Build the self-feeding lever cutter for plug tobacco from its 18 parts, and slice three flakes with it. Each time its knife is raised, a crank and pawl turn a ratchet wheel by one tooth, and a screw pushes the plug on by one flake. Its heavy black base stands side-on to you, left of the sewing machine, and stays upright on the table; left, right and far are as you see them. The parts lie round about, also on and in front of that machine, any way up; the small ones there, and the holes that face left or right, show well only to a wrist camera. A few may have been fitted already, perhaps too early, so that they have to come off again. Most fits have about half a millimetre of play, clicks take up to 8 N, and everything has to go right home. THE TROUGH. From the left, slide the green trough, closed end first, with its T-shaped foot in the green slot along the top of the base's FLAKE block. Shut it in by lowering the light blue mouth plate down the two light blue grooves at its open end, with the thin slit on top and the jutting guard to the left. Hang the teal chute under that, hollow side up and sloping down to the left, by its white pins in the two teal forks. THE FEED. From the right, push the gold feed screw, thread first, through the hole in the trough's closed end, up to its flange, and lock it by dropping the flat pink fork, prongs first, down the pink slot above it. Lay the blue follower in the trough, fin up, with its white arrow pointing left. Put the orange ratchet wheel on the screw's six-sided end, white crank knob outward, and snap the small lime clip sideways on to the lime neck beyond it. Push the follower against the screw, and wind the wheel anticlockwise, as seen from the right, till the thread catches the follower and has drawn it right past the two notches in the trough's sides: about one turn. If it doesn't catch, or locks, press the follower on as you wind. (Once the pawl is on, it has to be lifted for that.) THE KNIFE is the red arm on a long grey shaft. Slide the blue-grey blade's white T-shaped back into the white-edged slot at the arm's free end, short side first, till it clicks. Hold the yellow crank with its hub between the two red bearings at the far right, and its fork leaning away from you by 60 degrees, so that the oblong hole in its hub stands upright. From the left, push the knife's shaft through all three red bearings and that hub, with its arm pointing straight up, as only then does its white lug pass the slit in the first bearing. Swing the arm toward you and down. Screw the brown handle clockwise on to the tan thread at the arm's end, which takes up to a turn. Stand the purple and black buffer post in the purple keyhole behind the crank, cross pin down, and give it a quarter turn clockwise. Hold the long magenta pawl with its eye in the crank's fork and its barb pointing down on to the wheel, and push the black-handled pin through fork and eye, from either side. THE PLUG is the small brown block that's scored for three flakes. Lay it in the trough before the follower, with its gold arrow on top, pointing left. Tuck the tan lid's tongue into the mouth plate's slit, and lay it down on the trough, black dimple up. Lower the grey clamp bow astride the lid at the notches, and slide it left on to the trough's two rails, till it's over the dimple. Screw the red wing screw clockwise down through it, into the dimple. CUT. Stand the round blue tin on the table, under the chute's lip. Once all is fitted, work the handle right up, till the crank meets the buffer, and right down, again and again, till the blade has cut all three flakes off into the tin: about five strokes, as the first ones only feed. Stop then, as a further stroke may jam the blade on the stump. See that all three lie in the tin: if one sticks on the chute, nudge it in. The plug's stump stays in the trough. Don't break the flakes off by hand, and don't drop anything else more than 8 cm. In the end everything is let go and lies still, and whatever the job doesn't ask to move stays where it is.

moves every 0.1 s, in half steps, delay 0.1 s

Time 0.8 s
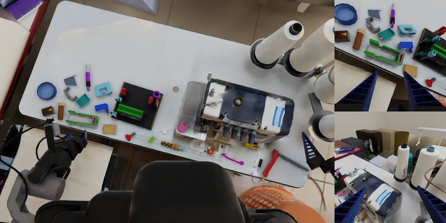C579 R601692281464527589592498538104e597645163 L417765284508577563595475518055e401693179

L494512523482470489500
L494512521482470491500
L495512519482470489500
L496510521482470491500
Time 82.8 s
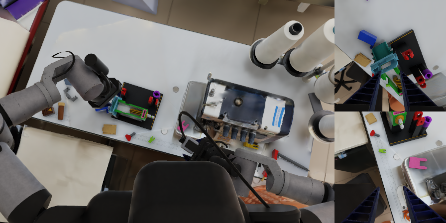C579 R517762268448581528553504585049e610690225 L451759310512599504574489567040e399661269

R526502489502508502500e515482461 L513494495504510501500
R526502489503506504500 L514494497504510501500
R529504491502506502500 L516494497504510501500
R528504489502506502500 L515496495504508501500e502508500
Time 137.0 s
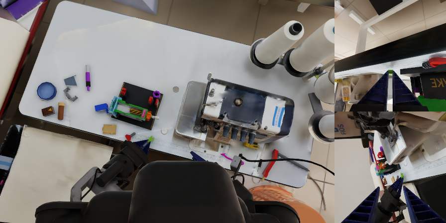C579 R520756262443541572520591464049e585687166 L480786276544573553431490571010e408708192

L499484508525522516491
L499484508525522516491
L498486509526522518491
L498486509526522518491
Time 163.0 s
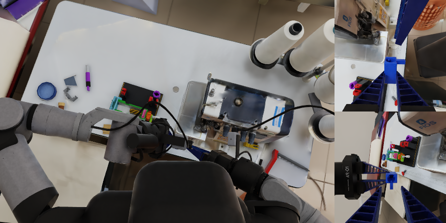C579 R515737269422537551547588506040e613679192 L503743273547588503484513402023e408664275

L506494501502502500490
L504494501
L504494501502502498490e500508498
L506496499e500510498
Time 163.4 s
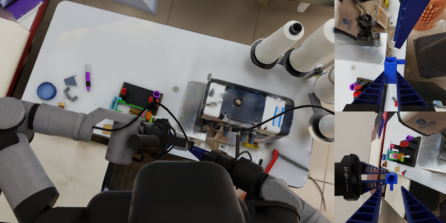C579 R515737269422537551547588506040e613679192 L504742273548588504483513402023e409664275

L504498497
L506496499502500500490
L506496499
L504496499
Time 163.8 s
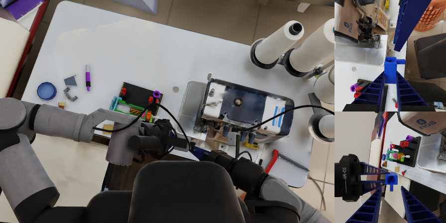C579 R515737269422537551547588506040e613679192 L505742272549587504483514402023e409665275

hold
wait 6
R494502503
R489504508500502502500
R487506508e493520505
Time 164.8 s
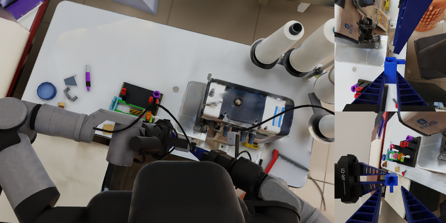C579 R514737269423537551546588506040e612680193 L505741272549587504483514403023e409666275

R487508506
R487506506500500502500
R491504506
R493504503
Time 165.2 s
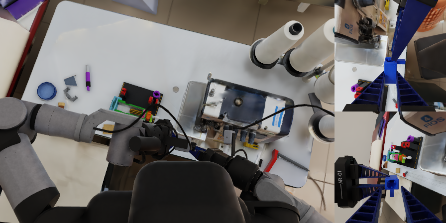C579 R512738271422536552545589506040e612682195 L505741272549587504483514403023e409666275

R491504504
R491504506
R493504505
R494504503500500502500
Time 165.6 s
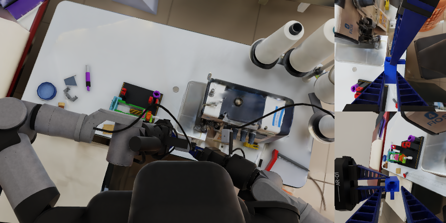C579 R510739272422536552545589506040e611684196 L505741272549587504483514403023e409666275

R494504503
R494504503
R496502503
R496502503
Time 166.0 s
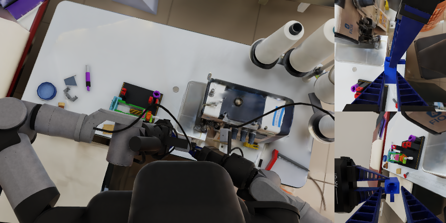C579 R509739272422535552545589506040e611686197 L505741272549587504483514403023e409666275

R496502503
R494502503
R494504501
R494504501
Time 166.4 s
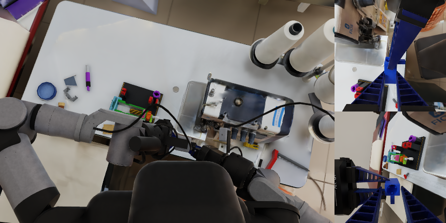C579 R509739273422535552545589506040e610687197 L505741272549587504483514403023e409666275

R494504501
R494504503
R494504503
hold
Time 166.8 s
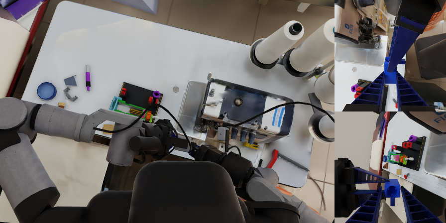C579 R508740273422535552545589506040e609688197 L505741272549587504483514403023e409666275

R500502500500500500460
R500502500500500500460
R498498498500500502471
R498498498500500500471
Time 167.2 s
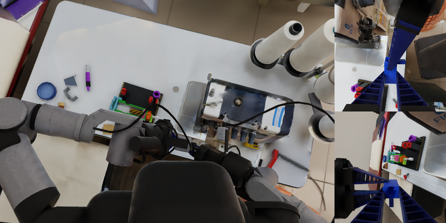C579 R508740274422535552545589506029e609689197 L505741272549587504483514403023e409665275

R498498500500500500471
hold
hold
hold
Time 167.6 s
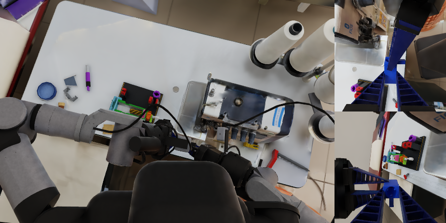C579 R508740273422535552545589506029e609689197 L505741272549587504483514403023e409666275

hold
L502500500502500498514
L502500500502500498511
L500500498500500500508
R504506499
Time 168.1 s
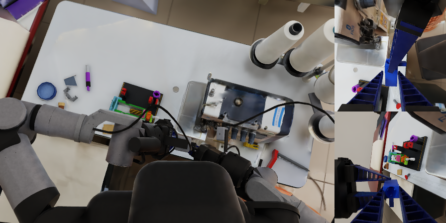C579 R507739274422535552544589507029e609689197 L506741272549587505483515403032e409666275

R504504499
R502504500
L494490499
L489480498
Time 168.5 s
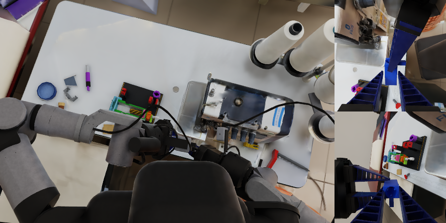C579 R507740273422535552544589506029e609689197 L505741272549587505483515403032e409665275

L488472500
L490474500
L488474500
L488474500
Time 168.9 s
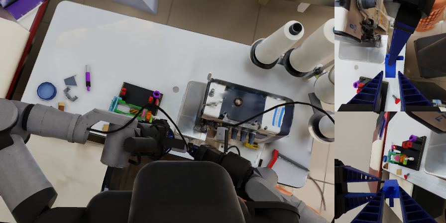C579 R507740273422535552545589506029e609689197 L502736271549587504483515403032e406661274

L488472500
L490474500
L496486499490490492487
L504498497481478485487
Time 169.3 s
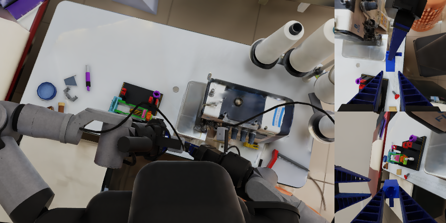C579 R507740273422535552544589507029e609689197 L500731271551586504485513402028e402658272

L503504495477472484492
L503504495476474482500
L503504495474474482500
L502504498474472482500
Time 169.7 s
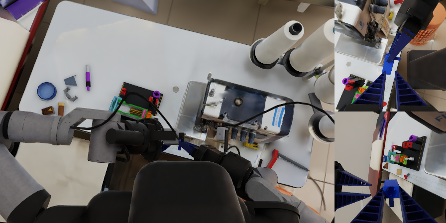C579 R507740273422535552544589506029e609689197 L501732270561579500505495400020e396661266

L502502498476472482500e471524465
L501504496477472484500
L503504495475472484500
L502502498476474482500
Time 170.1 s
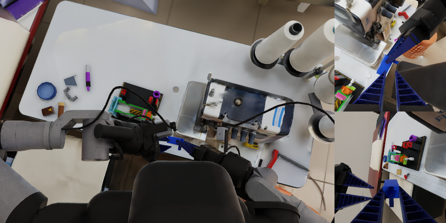C579 R507740273422535552544589507029e609689197 L502732269570571499523477406020e391665260

L500502498476472482500
L500504498475472484500
L502504498477474484500
L500504498476472482500
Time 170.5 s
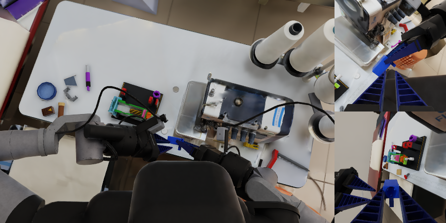C579 R507740273422535552544589506029e609689197 L502733268577563502535459416020e387667254

L497504496476472482500
L497504496477474484500
L500502498477474484500
L498502498476472482500
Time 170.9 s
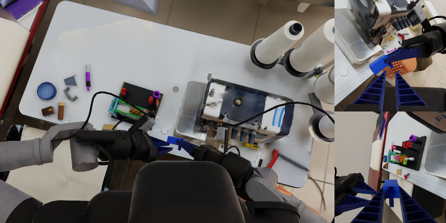C579 R507740273422535552544589506029e609689197 L503733267585553508544439434020e384671246

L497504496476472482500
L497504496477474484500
L497502496477474484500
L498504498476472482500
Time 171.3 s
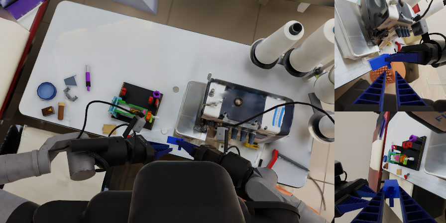C579 R507740273422535552544589506029e609689197 L502733266588544517547424455020e382676238

L497504496476472482500
L497504496476472482500
R500498500496512509490 L497504496476472482500
R500496498489524518490 L497504496477472484500
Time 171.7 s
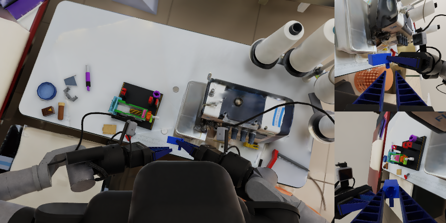C579 R507740274423533554542591504029e608689195 L502734265589536527542412479020e382682226

R499498492486528521490 L495504497477472484500
R499498494488528521490 L495504497477472484500
R499498494490526520490 L495502497479474484500
R504498497490524520490 L495504497479476486500
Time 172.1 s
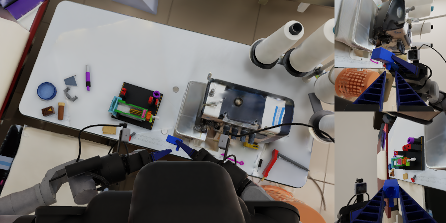C579 R506739272430527566527596489029e600691184 L501734264587531539533406501020e384688212

R508500501492518514490 L496504499486482488500
R506502501494514513490 L496504499486482490500
R504502501493516516490 L496504499484480489500
R506504501491518516490 L495504497484482489500
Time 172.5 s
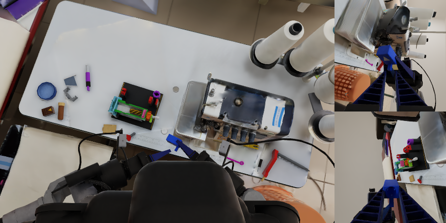C579 R507739273436524573514597481029e585693171 L501735264583529547524404516020e387691201

R504502501491516516490 L495502497486482490500
R505504503491516516490 L493502497486480490500
R503504506493514516490 L495502497484480489500
R503504504493514516490 L496500501491488494500
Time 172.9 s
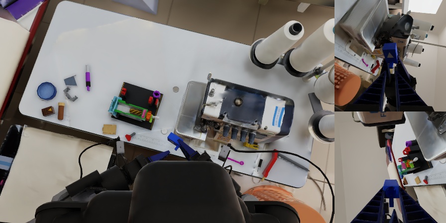C579 R508739273442521579500597474029e575693165 L500735263579528554514405529020e391692192

R505506503493514516490
R505506503493512516490
R505504503496508511490
R502502502499504504490
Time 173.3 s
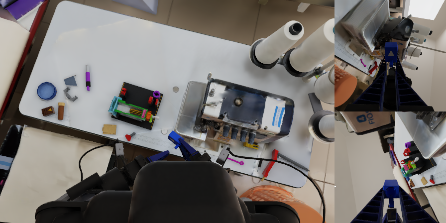C579 R508740274447519582487595470029e568693163 L500735263578529555513406530020e393692189

hold
hold
hold
L512504508
L521508514
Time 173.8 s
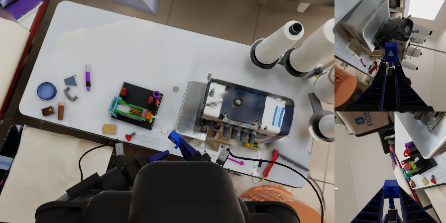C579 R508740274447519583487595470029e566693162 L501735264578528555513406530020e395693188

L519508515500496500500
L515508514e535524481
L512508510
L510506510
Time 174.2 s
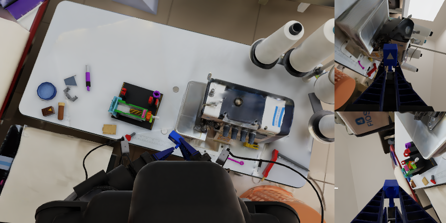C579 R508740274447519583487595470029e566693162 L504737266577528557512406531020e401698185

L507504507
L505504505
L507504505
L507504507
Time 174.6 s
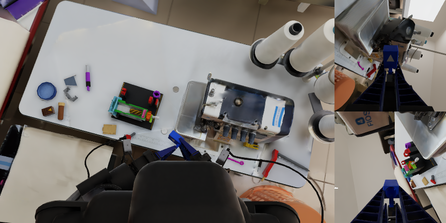C579 R508740274447519583487595470029e566693162 L506737267577528557512406531020e403700185

L507504507
L507504507
L505502503500500502480
L500502502500500502480
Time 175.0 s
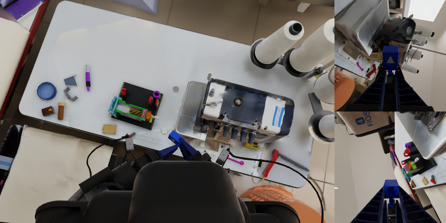C579 R508740274447519583487595470029e566693162 L507738268577529557513406530009e405702185

L498500500500500500491
L500500500500500498493
L500500502500500500493
L500500502500500500493
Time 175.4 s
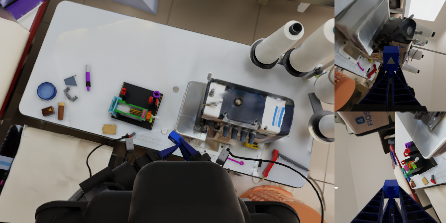C579 R508740274447519583487595470029e566693162 L507738268577529556513406531007e406702185

hold
hold
hold
hold
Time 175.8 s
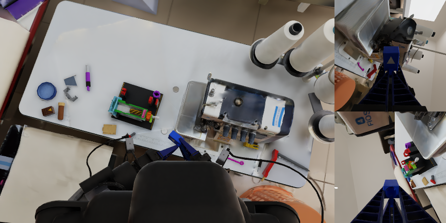C579 R508740274447519583487595470029e566693162 L507738268577529556513406531007e406702185

R500500500500500500514
R500500500500500500510
R500500500500500500508
hold
hold
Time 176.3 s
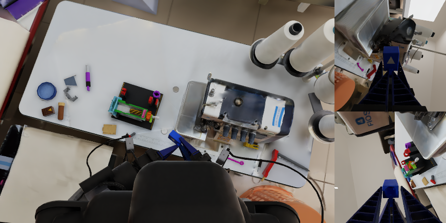C579 R508740274447519583487595470038e566693162 L507738269577529557513406531007e406702185

hold
R508498490
R515496481
R518496476
R514496479
R514494479
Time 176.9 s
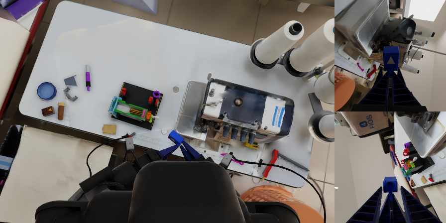C579 R511740270447519583487594470038e566689160 L507738269577529556513406531007e406702185

R516494477
R518494476e512476488
R516496479e515478491
R508498486 L491504508494498503493
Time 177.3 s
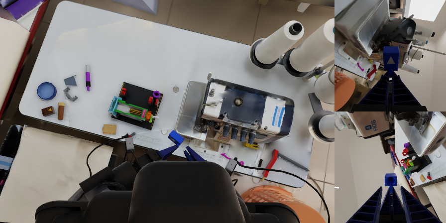C579 R515738266447519583486595470038e566686157 L507738269577529556513406531007e407702184

R501500496 L480506514489496506493
L475504521487494508493
L475504521487494508493
L477502520489496508493
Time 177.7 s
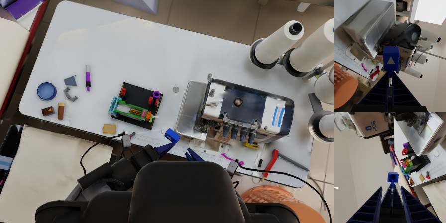C579 R515738265447519583487594470038e566685157 L503740272574539555517410540007e411704182

L477504519489496508493
L477504520489496508493
L478502522489496508493
L478502522491494508493
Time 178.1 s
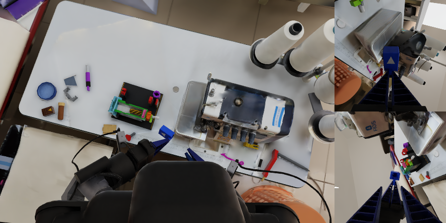C579 R515738265447519583487595470038e567685157 L499742275570548552521415549007e414706183

Re513498502 L479502520491494508493
Re513498502 L479504520489496508493
L478502522489496508493
L478502522489496508493
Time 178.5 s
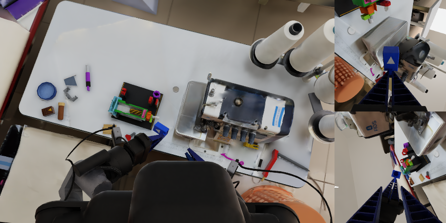C579 R515738265447519583487595470038e568685157 L494744278565557550525422557007e415709187

L477502520489496508493
L478502522491496508493
L478504522489496508493
L477504520489496508493
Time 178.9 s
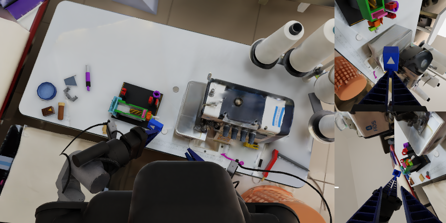C579 R515738265447519583487595470038e568685157 L490745282561565546527429565007e415712194

L477504520489496508493
L477506520489496508493
L479506520489496508493
L479506520487496508493
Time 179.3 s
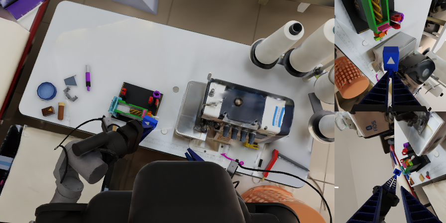C579 R515738265447519583487595470038e568685157 L485746285555572542529436571007e414714202

L477504520487496508493
L477504520489496508493
L477506520489496508493
L477506519489496508493
